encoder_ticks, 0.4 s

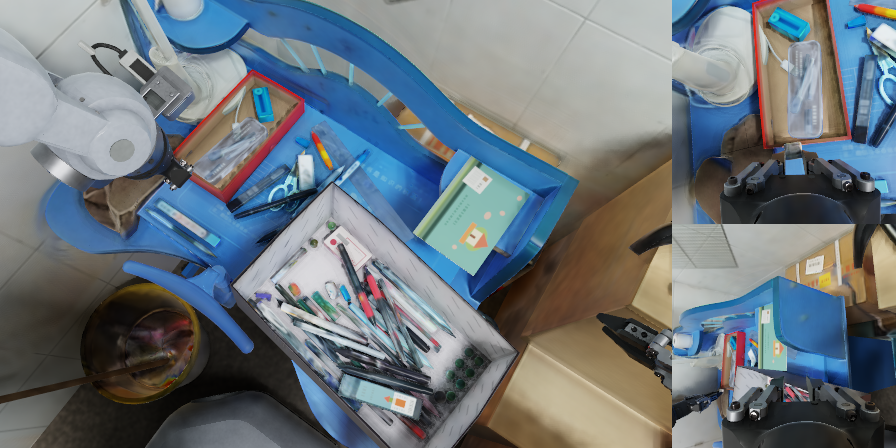R joints -106 -41 39 91 150 -42 -31, 504 -233 255, 23 70 -68, -4 -69 -72, 26. L joints -64 -53 139 -111 -145 14 -33, 428 342 83, 22 19 -96, -9 -97 -22, 19. Camera 289 -29 780, 27 17 -95, 56 -83 1
838,1584,2497,3078,3758,1573,1696,26,1325,1441,3635,786,399,2203,1676,19

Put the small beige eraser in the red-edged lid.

838,1584,2497,3078,3758,1573,1696,26,1382,1432,3559,905,310,2298,1678,6
